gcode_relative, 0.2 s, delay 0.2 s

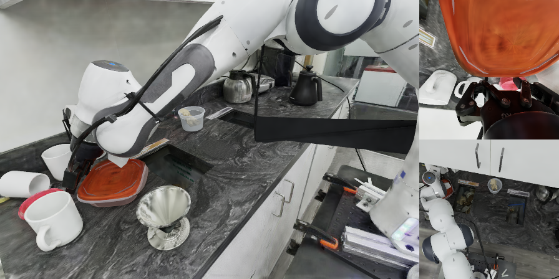R 695 504 39, 35 35 -87, -71 71 1, 72. Camera 134 575 402, 59 -64 -50, -75 -66 -4

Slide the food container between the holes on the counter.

G91 G1 X-20.5 Y-19.5 Z-3.5 A-0.5 B0.4 C0.0 S72.4
